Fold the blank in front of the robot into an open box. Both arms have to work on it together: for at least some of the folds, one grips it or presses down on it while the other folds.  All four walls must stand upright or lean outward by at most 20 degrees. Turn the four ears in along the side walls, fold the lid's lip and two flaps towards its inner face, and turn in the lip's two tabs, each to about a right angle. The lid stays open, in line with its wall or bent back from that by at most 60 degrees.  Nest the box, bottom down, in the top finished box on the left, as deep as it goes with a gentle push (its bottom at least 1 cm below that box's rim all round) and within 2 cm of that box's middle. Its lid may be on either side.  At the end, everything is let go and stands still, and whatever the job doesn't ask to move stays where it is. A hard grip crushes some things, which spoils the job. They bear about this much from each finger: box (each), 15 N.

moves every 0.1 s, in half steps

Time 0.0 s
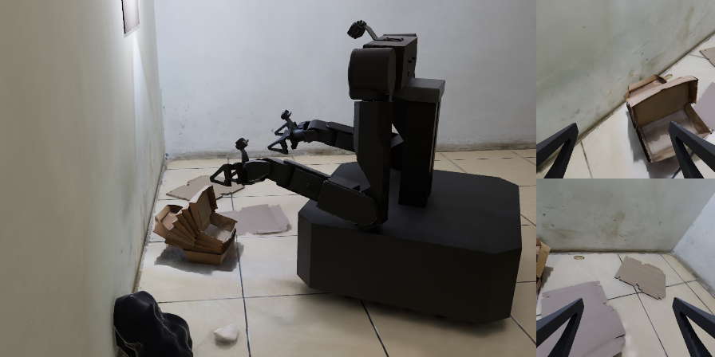C520 R502649759412533535526471592099e620647733 L462649654413533537546528584099e564647589

R495500496e497500503
R486500486503494503500e492498509
R467500468507484503500e482496522
R451504455513478503500e470492537
R442506445517472504500e460488553
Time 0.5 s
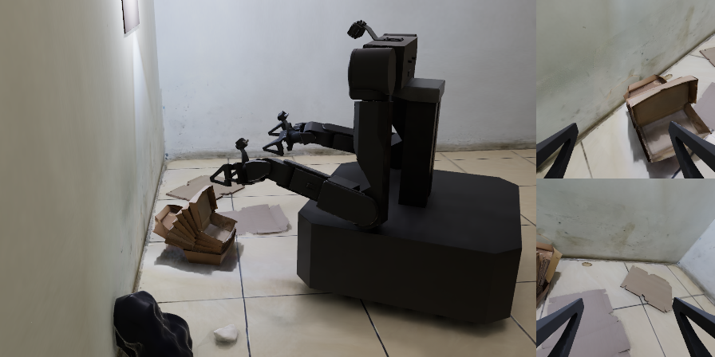C520 R495648751407526527517467593099e617646737 L462649654413533537546528584099e564647589

R439516433522468502500e455484559
R439526425524464502500e447478563
R444536419527460501500e443472567
R454548420531458500500e441466570
R468562422535454498500e439460572
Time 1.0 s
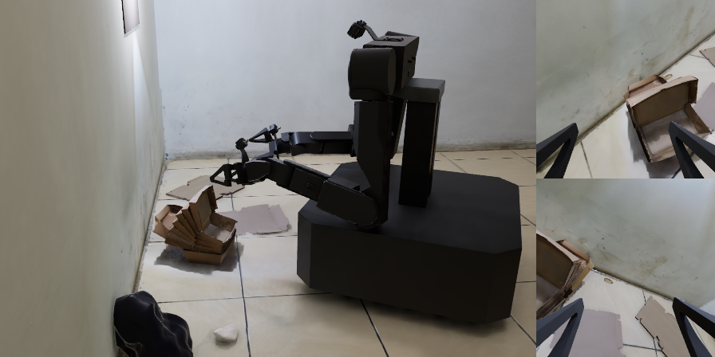C520 R482652730401517498489447584099e604640752 L462649654413533537546528584099e564647589

R484574433538452497500e442454572
R502588453541454494500e443448570
R519602474542456493500e446444567
R532610495542456490500e448440564
R545616521544456487500e454438560
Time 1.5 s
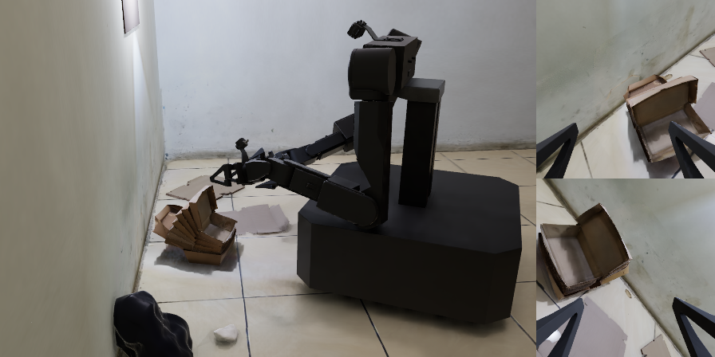C520 R484671717410523463459425552099e590628768 L462649654413533537546528584099e564647589

R556614548544458487500e460436555
R565608576543464486500e466436552
R572602592542466483500e472438547
R576590603539468480500e479442542
R573574610535474482500e484448536
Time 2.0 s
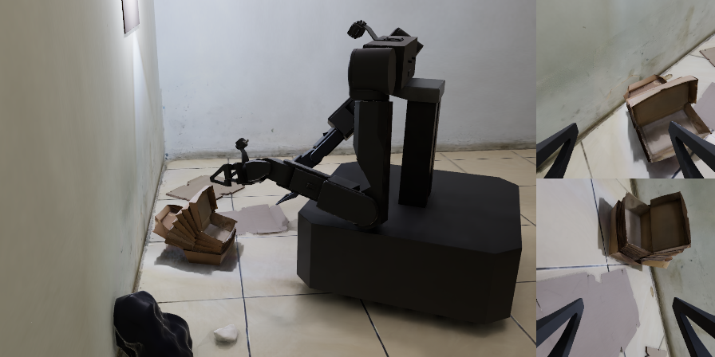C520 R501693731430546445440420509099e582614778 L462649654413533537546528584099e564647589

R569558612531478484500e488452531
R564548606525482485500e490458525
R554534592523486488500e494466521
R541524574519490489500e497474516
R525512549511494493500e500484510
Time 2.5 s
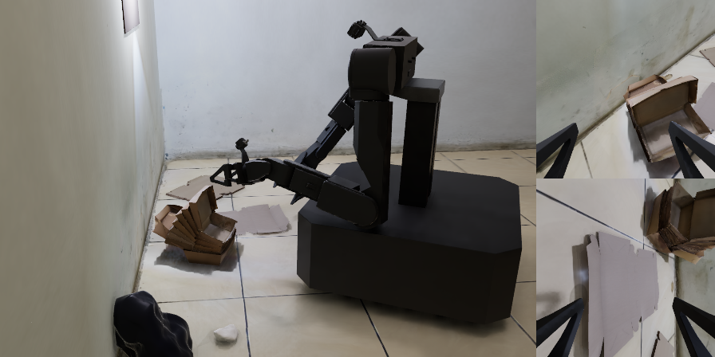C520 R514702749444561445433427487099e580606783 L462649654413533537546528584099e564647589

R510506529507500498500e501492506
R503502518
R504502514
R503500513
R503500513
R503500513
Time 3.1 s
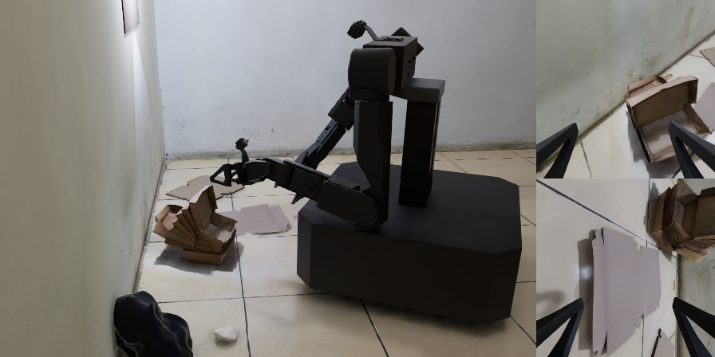C520 R514702751444562446433427486099e580606784 L462649654413533537546528584099e564647589

R501500511
R501500506
R502500504
R502500504
hold
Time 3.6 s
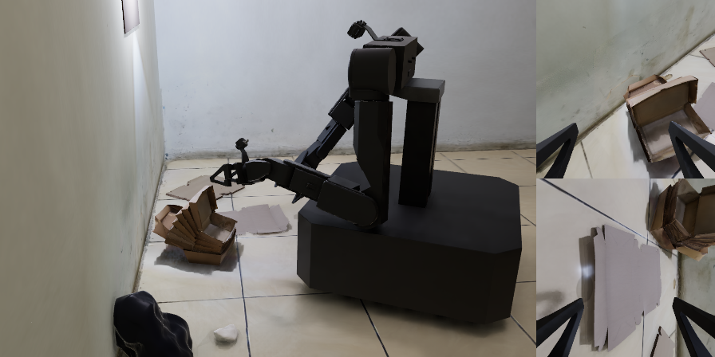C520 R515702752444563446432428486099e580605784 L462649654413533537546528584099e564647589

hold
hold
hold
R503530505504502495460 L507508495505510497460
R508560512506506492460 L515516491511518493460
R511582512509508489460 L515524471506518492460
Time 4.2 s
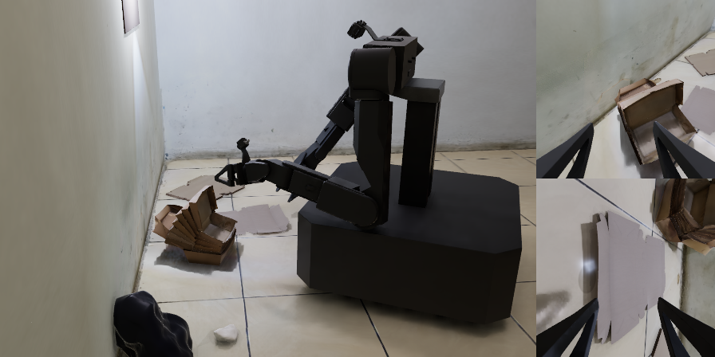C520 R513707756444566451431429484057e578608782 L463649655418532547555521581057e563646585

R519562495502504491481 L510524472501510493476
R516558493499504494500 L514530476503516493491
R507562498500504500500 L524532480512528489500
R505560491499502502500 L524546458507530485500
R508546481494500501500 L519546454507528485500
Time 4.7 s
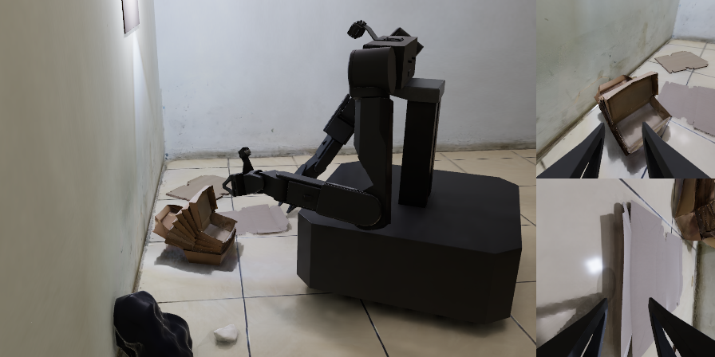C520 R514719754445566450431430484045e574617772 L469654652434532568573508567040e561639572

R502520488493500502500 L520542462508528483500
R498508493495500503500 L522542466509530482500
R490506487 L519540464508530483500
R483510483496502502500 L515538466507530482500
R477508481 L514534473507530482500
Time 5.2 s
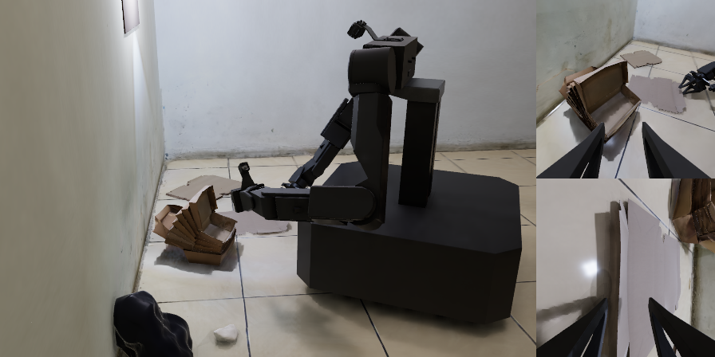C520 R511720754444564448433428484045e571620768 L477661646462530588590490542040e554630560

R475506483 L507524475508528483500
R479504488 L506522474508528481500
R480504489 L503522477505524481500
R483500492 L494516482502514488500
R485498493 L497510485502512488500
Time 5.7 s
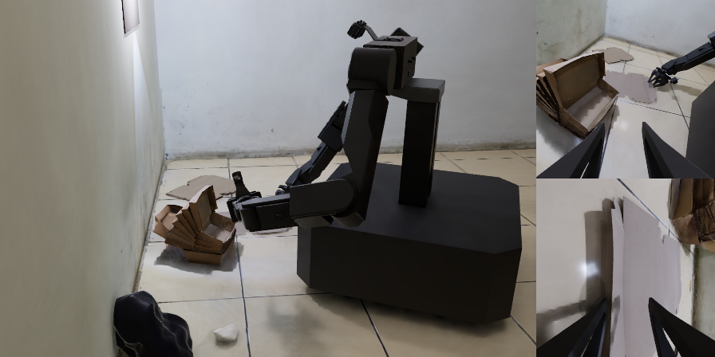C520 R509721752444564447432428484045e568622764 L481664643487526596595475520040e542624558

R484496495 L504508488506518487500
R481496492 L499510486503518487500
R483496492 L494510485501516486500
R489496491494502501500 L501508486503518484500
R492498491 L497508487502512488500
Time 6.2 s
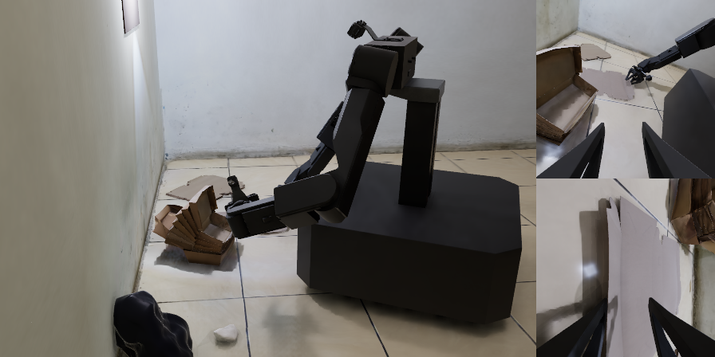C520 R508721752445564447432428485045e567622764 L484665642507521597593463501040e533622560

R491498492497502500460 L492508491499504494500
R492498491499502502460 L493504492e485488496
R490496490499502502474 L495500496e488488496
R493496489496500502494 L494500495
R493496487496500502505 L493496497
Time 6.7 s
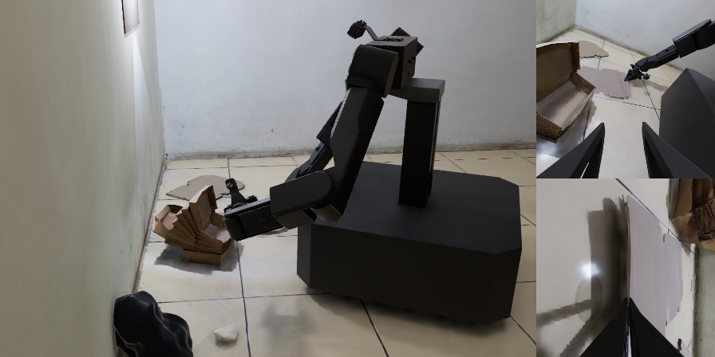C520 R507721752445564447432429485001e567622764 L484666641509521597592461500040e531621560

R493498492 L493496499
R496498492 L494498498
R496498492 L497500497
R498498493 L498502496
R498500493
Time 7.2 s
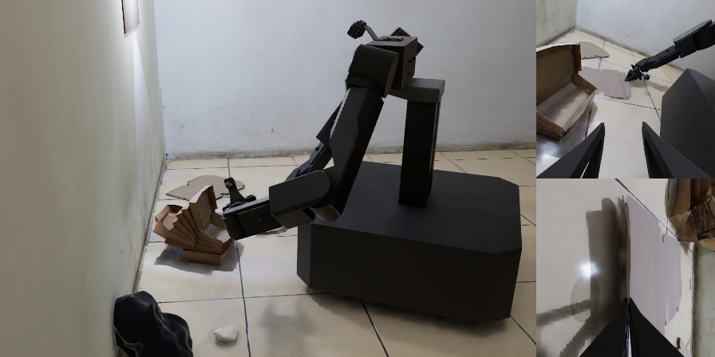C520 R507721752444564447432428486001e567622763 L483666641509521597592461500040e530620560

R499500494
hold
hold
hold
hold
R497494495499498494500
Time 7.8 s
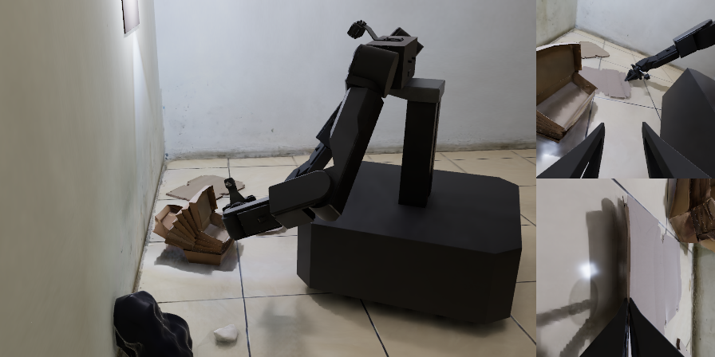C520 R507721751444564447431429486001e567621764 L483666641509521597592461500040e530620560

R492488491502496488500
R483480489505494481500
R484482500510494475500
R487490503512496469500
R493498502515498466500
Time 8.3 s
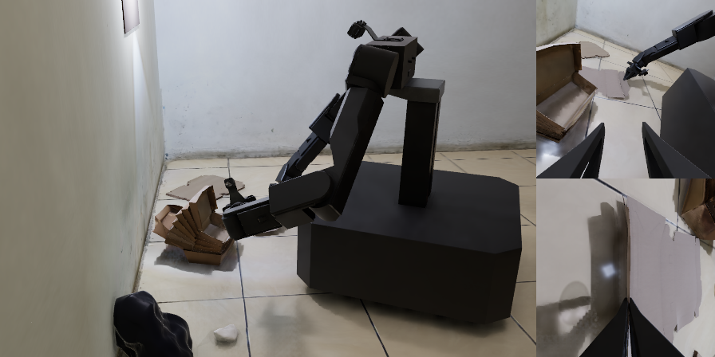C520 R504719750461578452417448483001e561614766 L483666641509521597592461500040e530620560

R490500502515498466500
R487498494512496466500
R482500501515498466500
R483504517518502465500
R491502524513502477500
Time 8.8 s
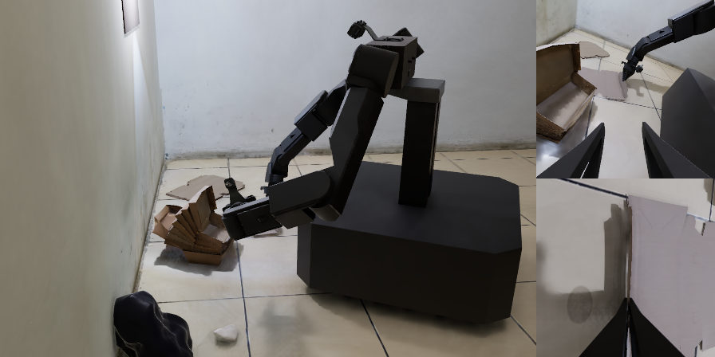C520 R502720746488590458405477478001e548610758 L483666641509521597592461500040e530620560

R501502524509502489500
R517502527505502491500
R519502528505502491500
R510502526505502497500
R504502527506502499500
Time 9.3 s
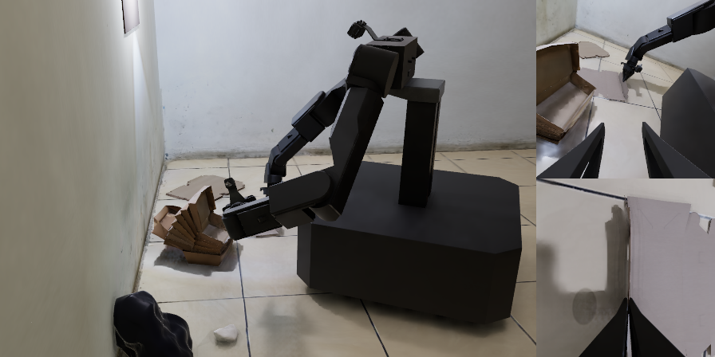C520 R503720746493591458404483479001e546610755 L483666641509521597592461500040e530620560

R503500525
R504500527
R503500525
R504500527
R504500524
R502500520
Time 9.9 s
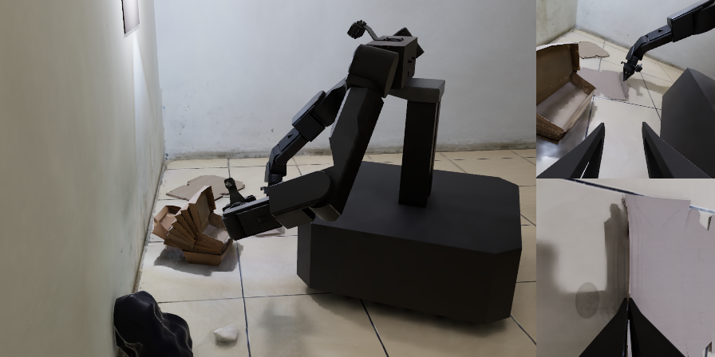C520 R504720748493591460404483479001e546610756 L483666641509521597592461500040e530620560

R501500508
hold
hold
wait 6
R499498494 L507502501502510491500
R500498487500498497500 L513502500504520483500
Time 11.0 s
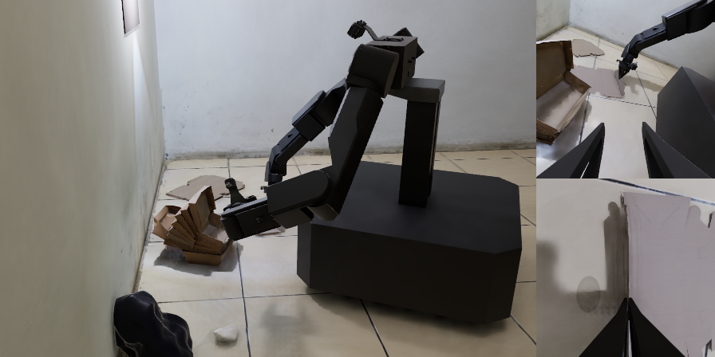C520 R504720750493592461403484479001e547610757 L485666641515520597591458494040e527619562

R519490492498496496500 L506506502504520480500
R537488499498496496500 L507512503501518480500
R558478511498490496500 L512516510500516477500e441480535
R566474514500488497500 L518518519499516479500e435472540
R541478494496488499500 L513514513497512487500
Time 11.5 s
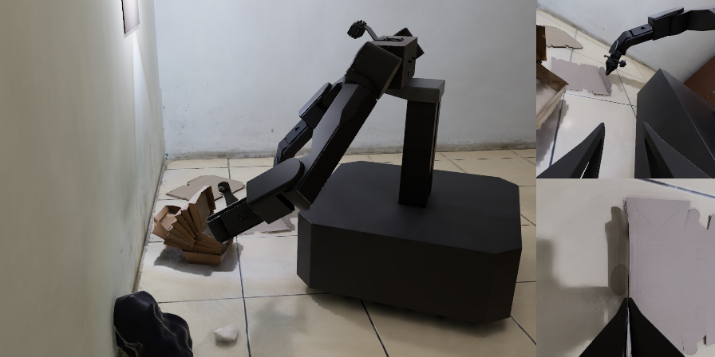C520 R514716756497593464404487475001e554604769 L487667642532514594581445480040e513614569

R540480489499480502500 L516514513496512489500
R548478495507472503500 L518514519497510485500
R554470503509468505500 L521520528491514485500
R551474510511466506500 L519518534493508484500
R539478493508464506500 L526526541490508484500
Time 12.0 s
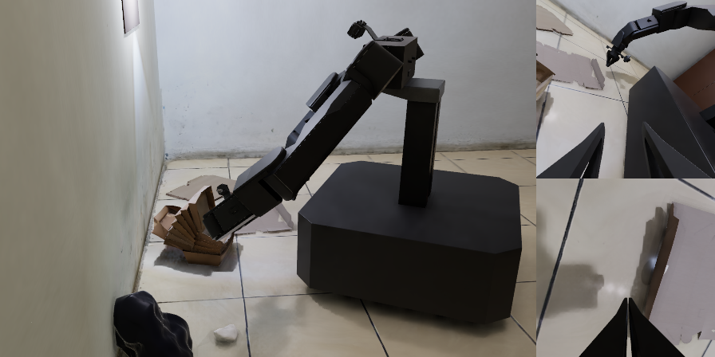C520 R525711761501597475413488452001e560596779 L489670646539514591573434479040e504609576

R534478486507464508500 L531530551489508486500
R532482490507464508500 L532530556489504488500
R531484497509466508500 L535530559488502490500
R528492497509466508500 L540528565488502490500e476494542
R525498492505464509500e529502515 L542528575488500490500e479496542
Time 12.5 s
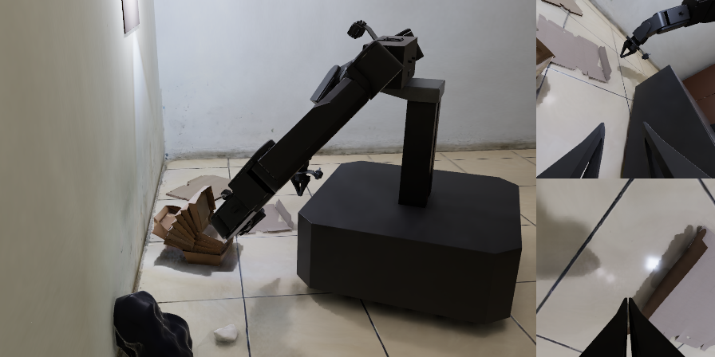C520 R531707764499599487435489425001e563591783 L492679657537525590568427493040e498607585

R521502494505466509500e533508514 L543528581486498492500
R523506488502476510500 L547528579486496492500
R525510479499480504500 L542514560492498494500
R522510476497482503500 L538512561492496494500
R513508487502480507500e522514505 L533522570487490494500
